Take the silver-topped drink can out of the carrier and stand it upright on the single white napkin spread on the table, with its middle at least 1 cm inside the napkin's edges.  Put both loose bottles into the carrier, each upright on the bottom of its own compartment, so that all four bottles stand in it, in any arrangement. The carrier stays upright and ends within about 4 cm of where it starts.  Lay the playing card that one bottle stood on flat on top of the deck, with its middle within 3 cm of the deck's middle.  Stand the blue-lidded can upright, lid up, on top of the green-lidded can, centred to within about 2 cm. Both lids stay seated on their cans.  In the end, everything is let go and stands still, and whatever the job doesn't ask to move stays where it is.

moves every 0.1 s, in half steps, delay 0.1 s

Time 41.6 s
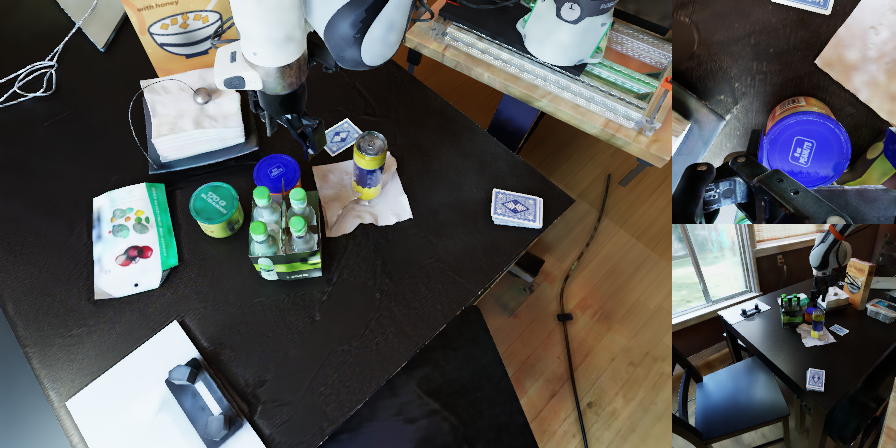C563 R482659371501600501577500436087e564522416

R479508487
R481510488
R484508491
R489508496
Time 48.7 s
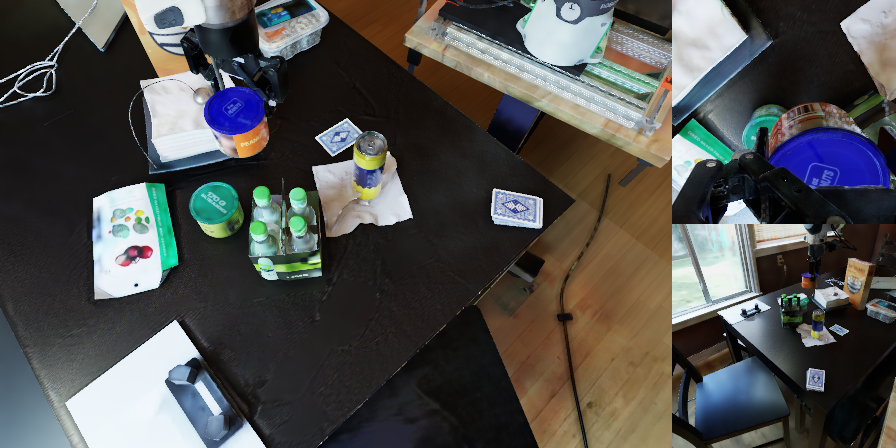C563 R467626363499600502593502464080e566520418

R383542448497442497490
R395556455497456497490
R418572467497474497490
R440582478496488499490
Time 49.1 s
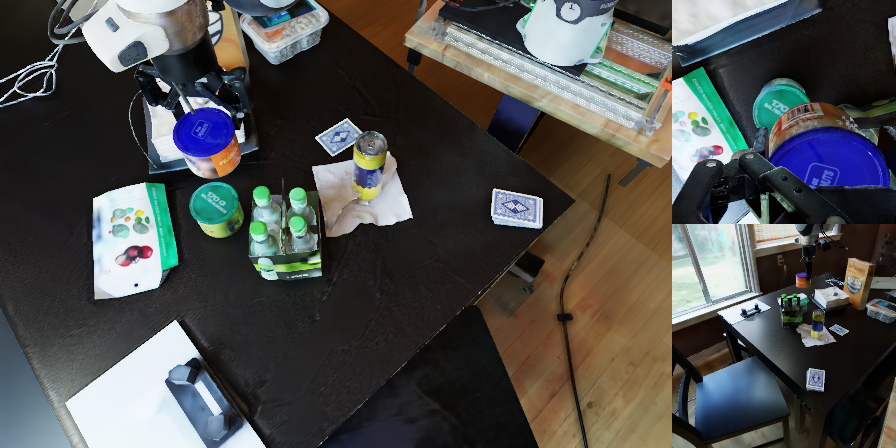C563 R454630357500600502600501493080e556533414

R458572485496496499490
R470556488
R473530487
R473512487495500502490
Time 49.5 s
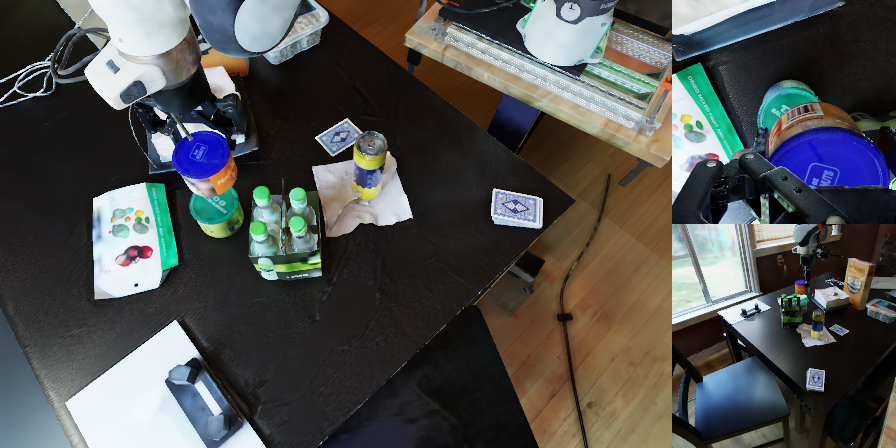C563 R451641356502600503600498497080e551543412

R475502488494500504490
R477500488495500502490
R480502490
R480502492
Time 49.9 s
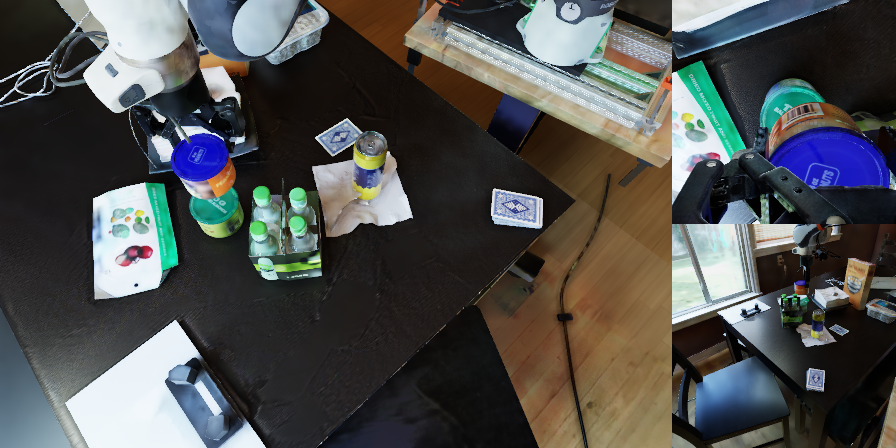C563 R450641356501600502600499497080e550544411

R483504495
R487504499
R494504500
hold
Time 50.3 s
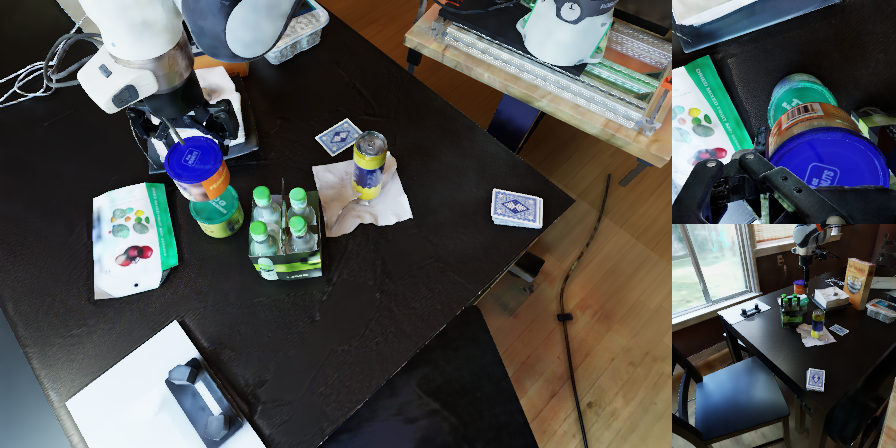C563 R448642355500600500600500497080e549546411

hold
R504496500
R504496500
R506496502
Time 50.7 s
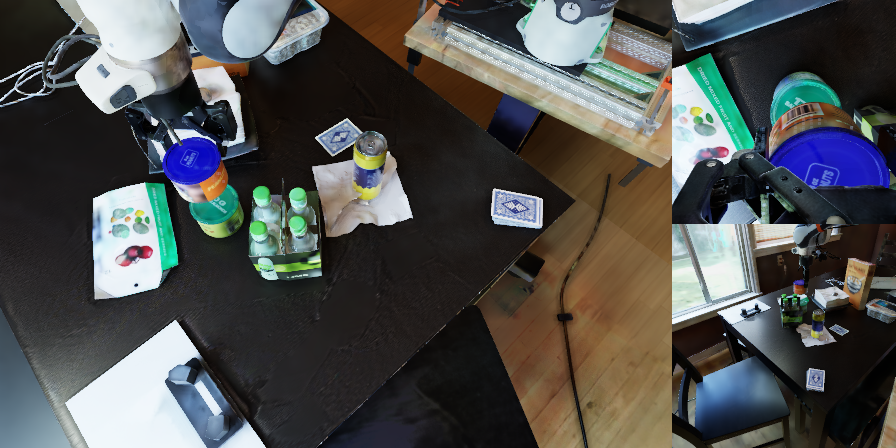C563 R447642355500600500600500497080e549547412

R504498501
R504498501
R504498501
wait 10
R501500503
R501502503
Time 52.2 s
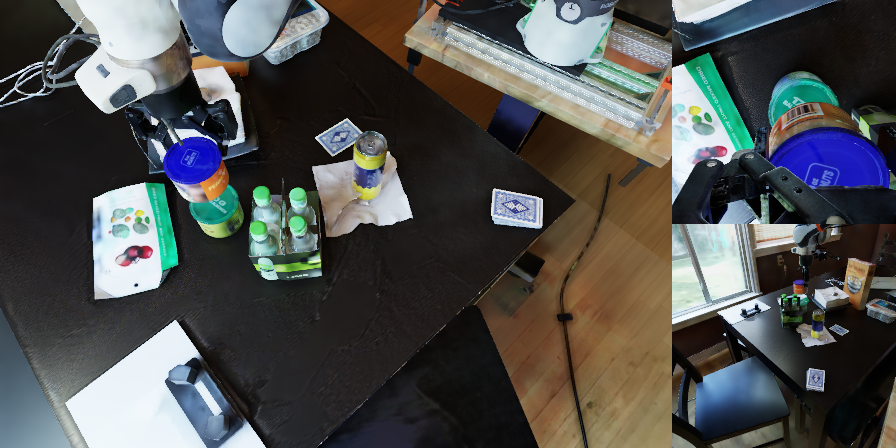C563 R448642354501600500600499497080e549547412

R501502503
R500522504
R500542506
R498564506
R493582501
R487584495
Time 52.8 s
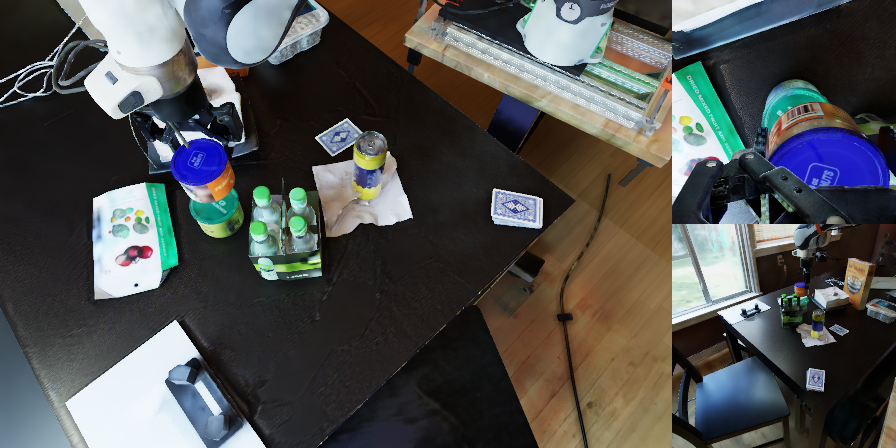C563 R449646356503600502600497497080e549548412

R484578491498500506490
R483560489497500507490
R481542488495500507490
R483530489495500507490
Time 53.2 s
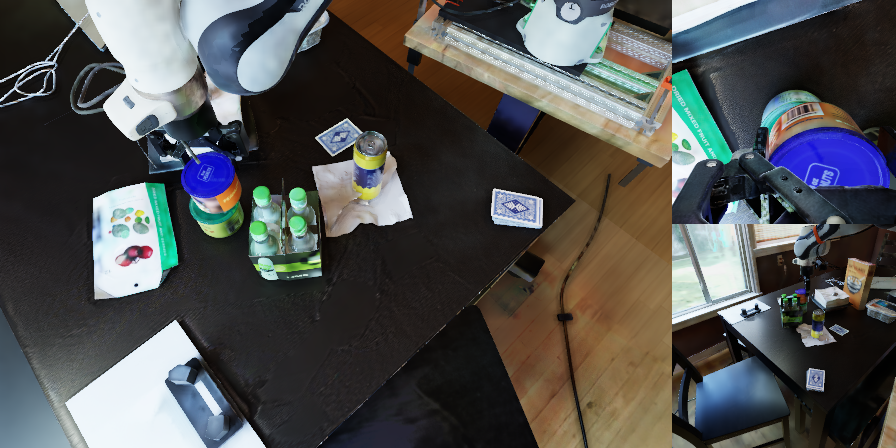C563 R450656357503600502600497497080e548552411

R483526489496502505490
R485522490496502505490
R485520490496502505490
R483516489496500505490
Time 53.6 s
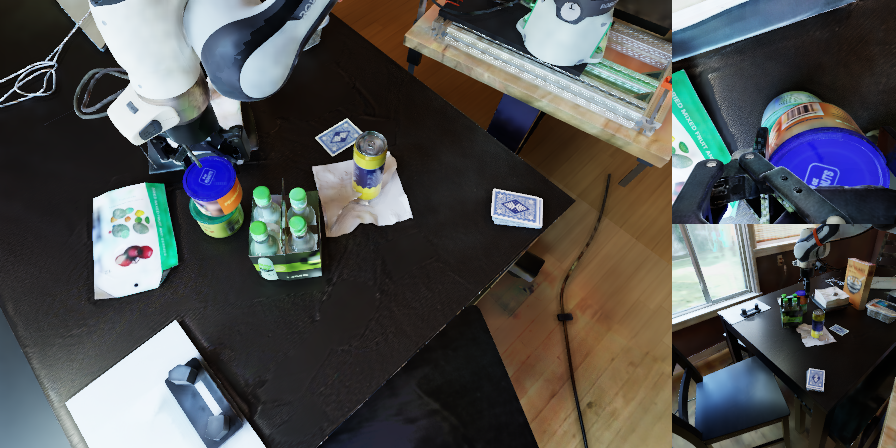C563 R450657357503600502600497497080e547553411

R483516489496500505490
R483514489496500505490
R484514491
R488510493
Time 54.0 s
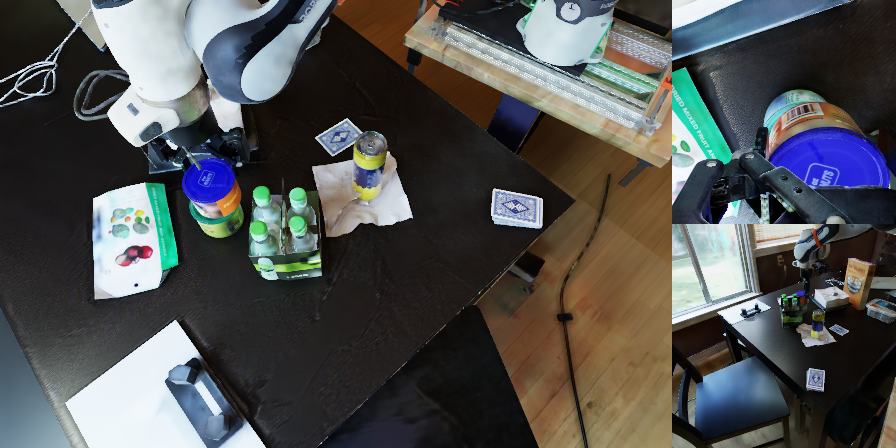C563 R449659356501600501600499497080e547553411

R489504496
R493504495
R495504496
R499502497
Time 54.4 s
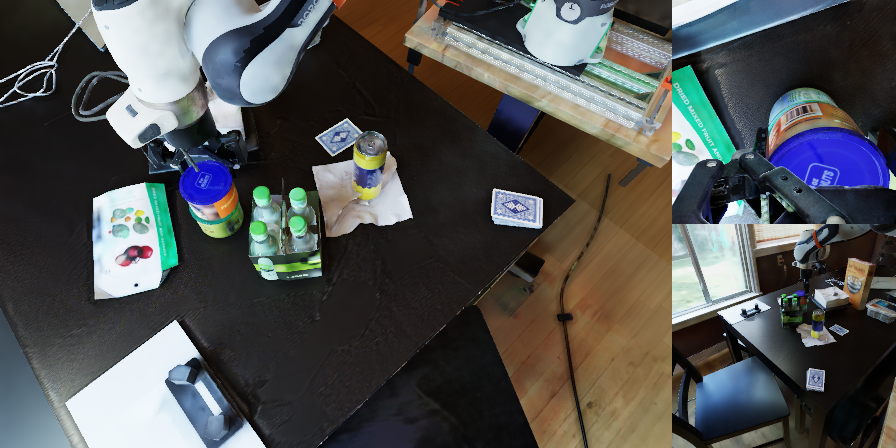C563 R448659356500600500600500497080e547554411

hold
hold
hold
hold
R503502499500500500514
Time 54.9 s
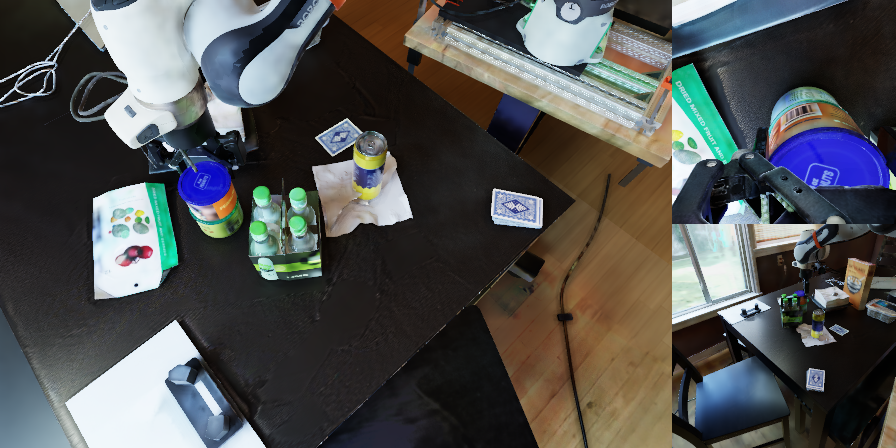C563 R447659355500600500600500497080e547555411

R503502499500500500508
R502490516500500500508
R503476531
R503444536
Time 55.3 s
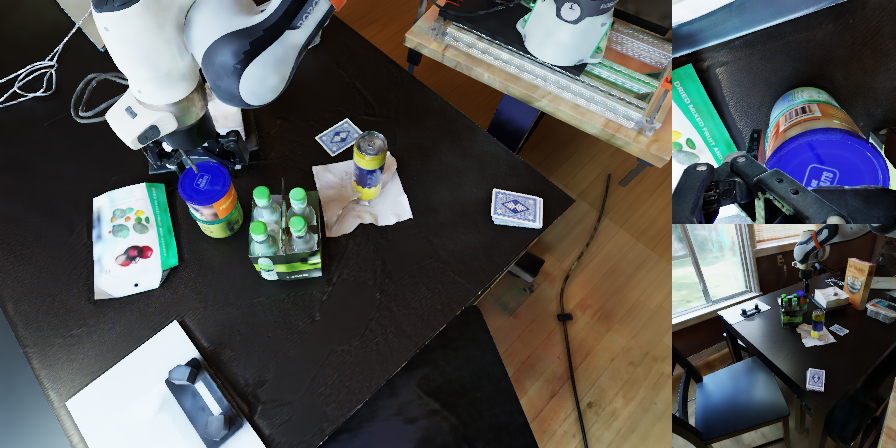C563 R447660356500600500600500497087e547554411

R504414538
R542410551501514498481
R582418565501528496481
R635444589500548494484
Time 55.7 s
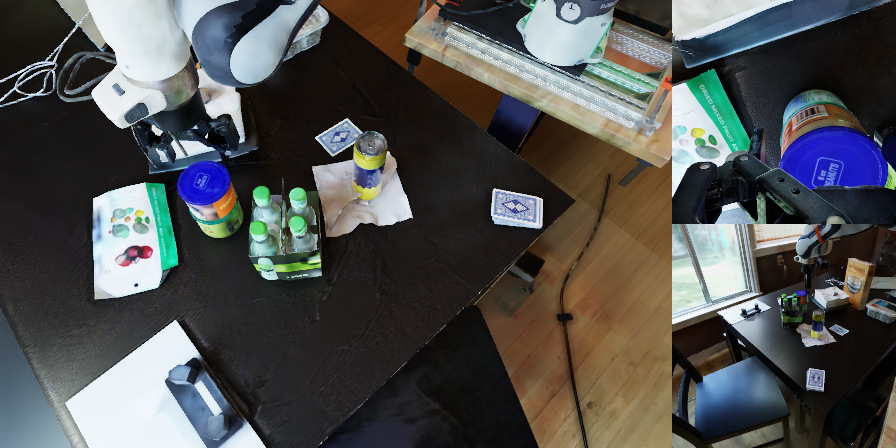C563 R445652359498600500600502495080e548549413

R670466607500564494494
R698480625500572494500
R715484636500576494500
R722484639500578496500
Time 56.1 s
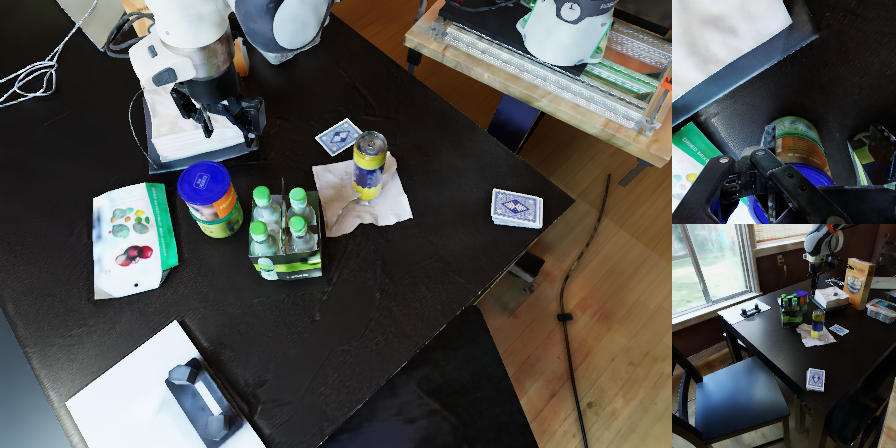C563 R460649369499600500595501469069e556531418

R722482639501580496500
R706492626501582498500
R686502612500584500500
R664544596500564500500
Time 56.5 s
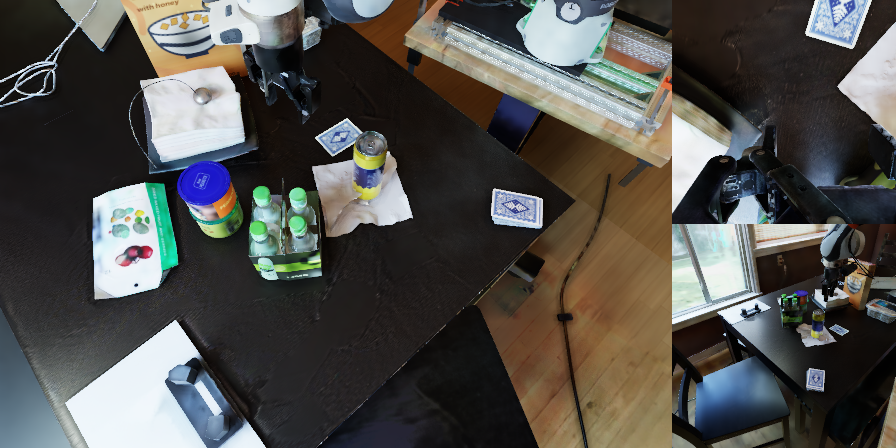C563 R483650385501600500577500436069e569515423

R648582583498542499500
R612610560498526499500
R580624541498516499500
R550616525501512498500
